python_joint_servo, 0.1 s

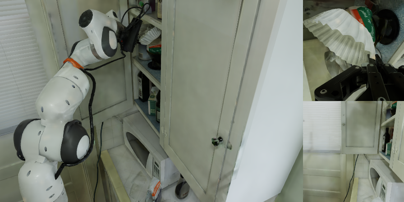R joints -8 0 14 -79 -24 136 -60, 724 24 837, 85 -20 -50, -47 17 -87, 7. Camera -285 -455 1235, 77 32 -55, 38 -93 0
arm.servo_j([-0.144, 0.003, 0.249, -1.373, -0.412, 2.370, -1.049])
arm.gripper.move(0.007)

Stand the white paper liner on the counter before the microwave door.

arm.servo_j([-0.135, -0.141, 0.259, -1.557, -0.428, 2.378, -0.974])
arm.gripper.move(0.000)
